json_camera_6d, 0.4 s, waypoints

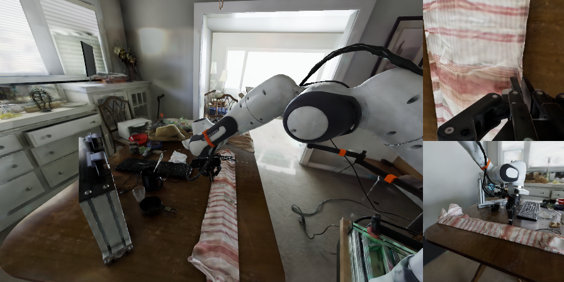R 3 214 819, 17 91 39, -98 11 18, 9. Camera 588, 7 -89 -44
{"arm": {"position": [0.003, 0.214, 0.819], "rotation": [-0.118, 0.407, -0.906, -0.978, 0.110, 0.177], "gripper": 0.009}}

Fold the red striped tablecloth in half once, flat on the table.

{"arm": {"position": [-0.001, 0.211, 0.828], "rotation": [-0.137, 0.423, -0.896, -0.972, 0.117, 0.204], "gripper": 0.000}}
